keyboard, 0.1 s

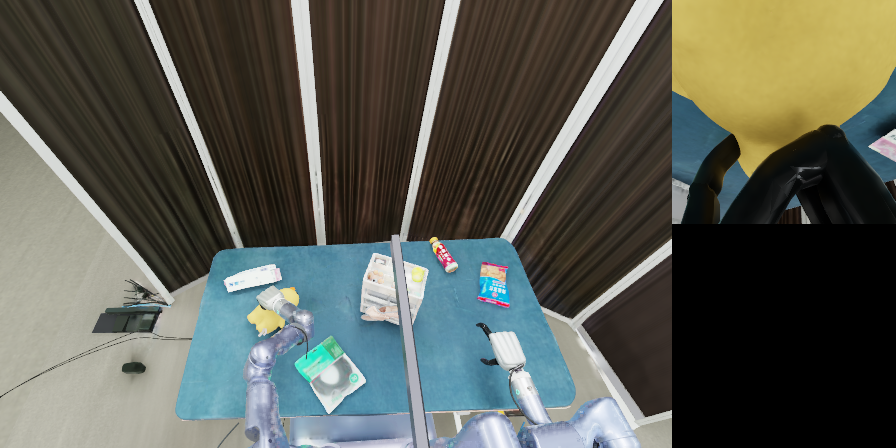R 442 1099 391, -54 75 38, -6 -49 87, 97, tips -22 72 135, -27 154 137, -33 83 83, -47 78 71, -63 78 62. L -249 1220 597, 32 90 30, -70 1 71, 68, tips 17 83 126, 30 138 139, 35 82 82, 45 77 65, 61 80 55. Camera 1289, -2 78 63, 100 3 0

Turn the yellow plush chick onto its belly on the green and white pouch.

L> d1 r4 s1 x46
